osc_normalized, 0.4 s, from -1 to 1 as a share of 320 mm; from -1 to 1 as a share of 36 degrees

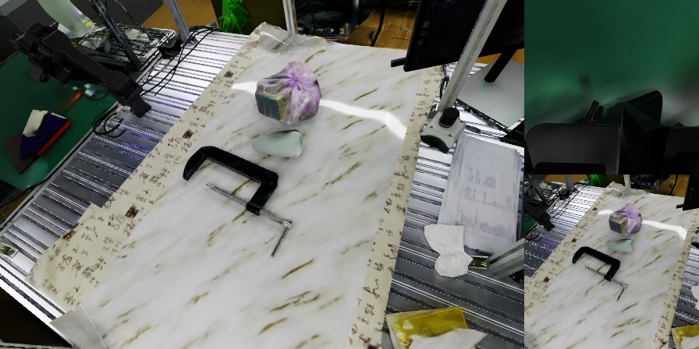R 604 111 -10, 49 -5 -87, 86 21 47, 0. Camera -968 161 686, 48 -28 -83, -71 -68 -18

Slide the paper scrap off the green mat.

[0.018, 0.004, -0.008, 0.006, -0.039, -0.033, 1.00]
